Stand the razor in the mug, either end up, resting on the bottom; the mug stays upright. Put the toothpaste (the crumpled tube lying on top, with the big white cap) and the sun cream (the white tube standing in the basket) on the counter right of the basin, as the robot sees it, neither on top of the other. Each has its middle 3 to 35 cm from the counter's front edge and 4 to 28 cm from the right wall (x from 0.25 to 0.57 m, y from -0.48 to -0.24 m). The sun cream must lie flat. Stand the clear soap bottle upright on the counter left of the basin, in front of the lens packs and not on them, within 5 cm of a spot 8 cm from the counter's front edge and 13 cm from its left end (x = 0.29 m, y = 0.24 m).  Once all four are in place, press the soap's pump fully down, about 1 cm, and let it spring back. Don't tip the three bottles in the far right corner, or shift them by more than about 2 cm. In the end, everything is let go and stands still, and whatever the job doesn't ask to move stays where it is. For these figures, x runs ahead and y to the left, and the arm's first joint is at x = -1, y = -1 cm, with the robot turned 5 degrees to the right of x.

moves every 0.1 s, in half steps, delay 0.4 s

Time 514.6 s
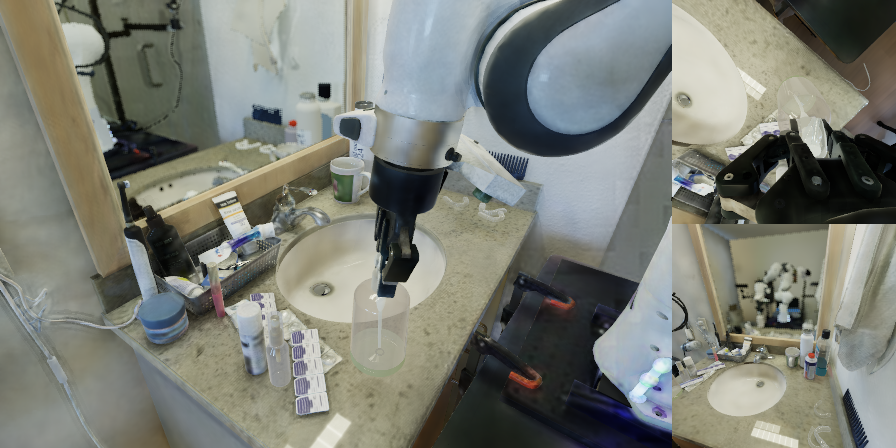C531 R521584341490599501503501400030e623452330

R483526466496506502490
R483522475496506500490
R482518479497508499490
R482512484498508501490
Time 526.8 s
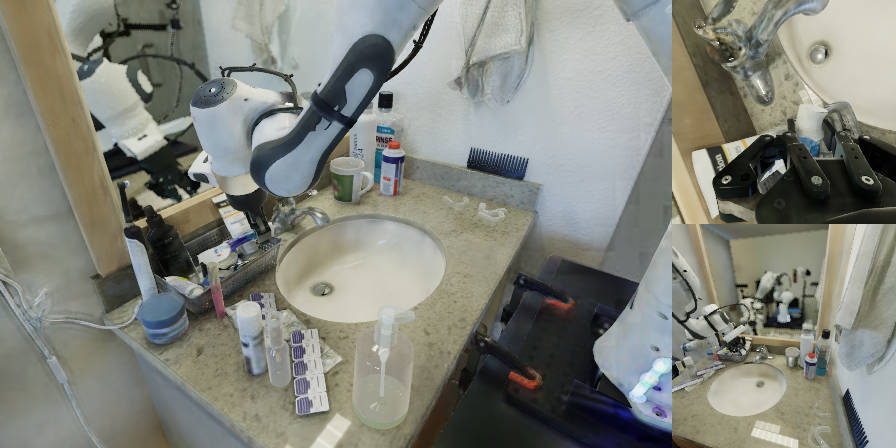C531 R465612423504593538546532417036e558487371

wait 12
R504482498
R503468497
R510426493
R516390491
R552366489500504500490
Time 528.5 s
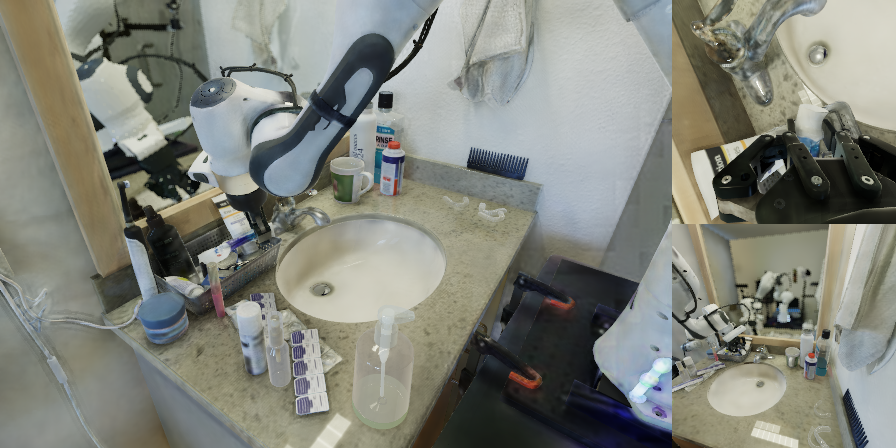C531 R465612423504593537546531417036e558486371

R586354487499512503490
R637386490495522504490
R675422493493530505490
R700460500493536505490
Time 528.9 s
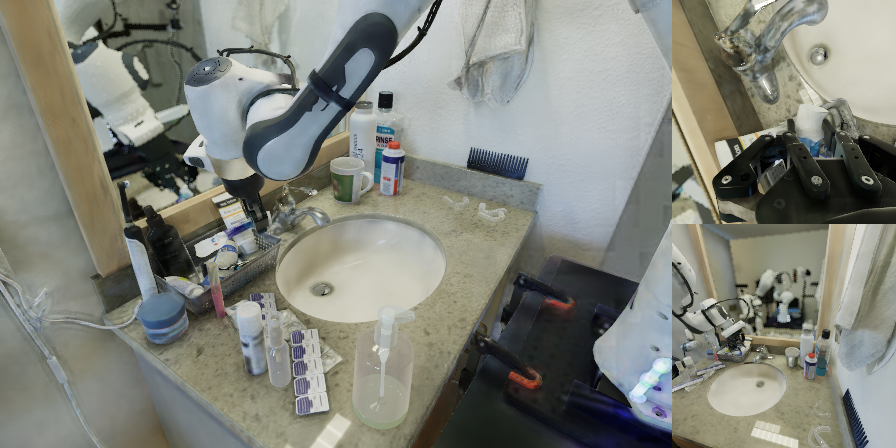C531 R466597423505593537543532416036e565479369

R706484508494540507490
R698500520495542513490
R689506531495544515490
R681512543496544517490
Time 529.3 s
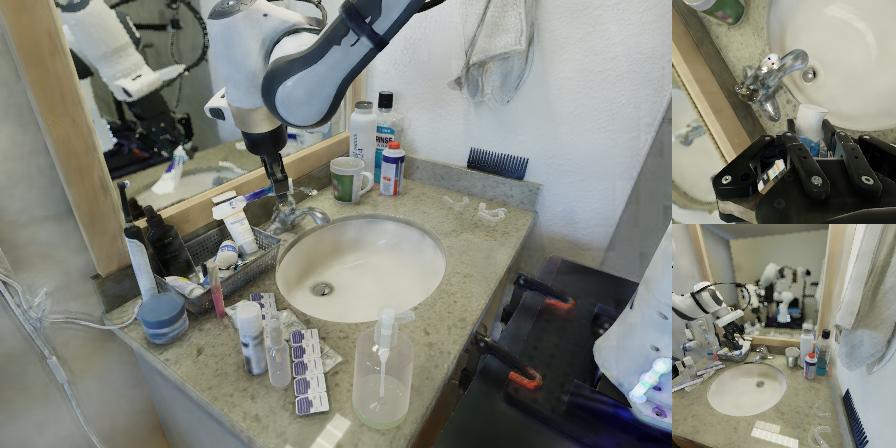C531 R485585424509594534532529410036e576468365

R672516553496544517490
R665522560496544517490
R658526565496544517490
R652530570496544517490
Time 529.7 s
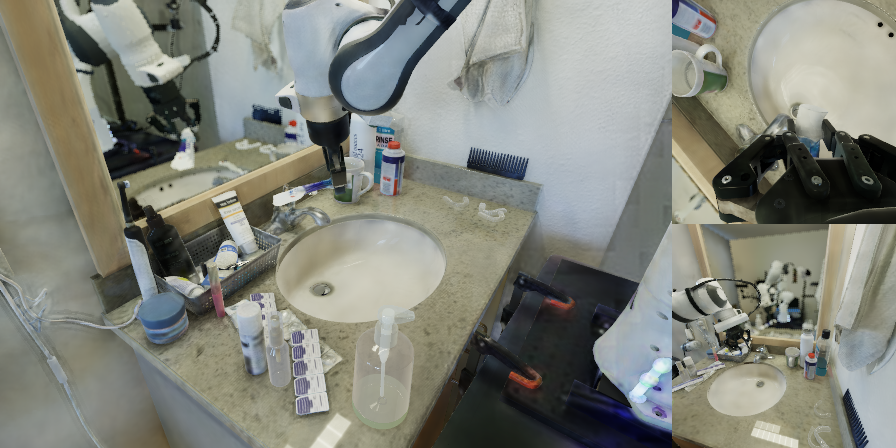C531 R517586431514595527509526404036e591459361

R647530575496544517490
R642532579498542516490
R642532583497538514490
R630536582497534514490
